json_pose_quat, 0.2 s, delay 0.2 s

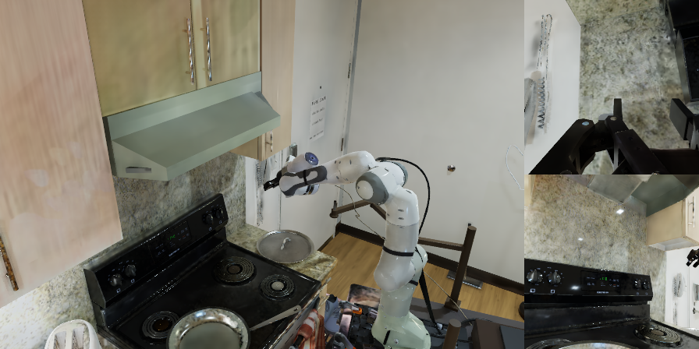R 635 -386 420, 66 -33 -67, 50 86 6, 50. Camera 81 1318 1340, 30 -85 -43, -94 -33 0
{"arm": {"position": [0.635, -0.386, 0.420], "rotation": [0.396, 0.250, 0.880, -0.076], "gripper": 0.050}}

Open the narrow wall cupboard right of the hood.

{"arm": {"position": [0.577, -0.344, 0.551], "rotation": [0.442, 0.158, 0.881, -0.064]}}
